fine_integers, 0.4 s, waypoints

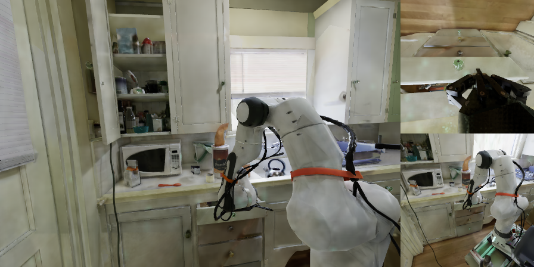R 533 -107 -115, 46 -9 -88, 36 93 9, 0. Camera -92 417 440, 86 -51 -10, -51 -86 -4
53348,-10715,-11536,5144,26024,-40,17

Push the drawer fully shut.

58199,-13216,-12261,5345,25610,-123,7
